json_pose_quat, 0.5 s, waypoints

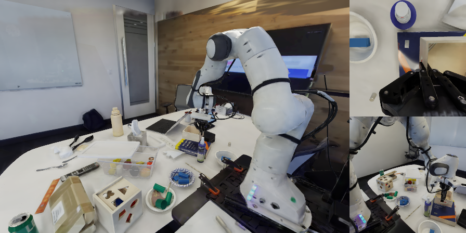R 506 -284 166, -2 1 -100, 93 36 -1, 6. Camera -94 563 658, 68 -65 -34, -68 -73 3
{"arm": {"position": [0.506, -0.284, 0.166], "rotation": [0.009, -0.566, -0.825, 0.002], "gripper": 0.006}}

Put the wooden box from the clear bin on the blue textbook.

{"arm": {"position": [0.514, -0.305, 0.153], "rotation": [-0.001, -0.560, -0.829, -0.004], "gripper": 0.000}}
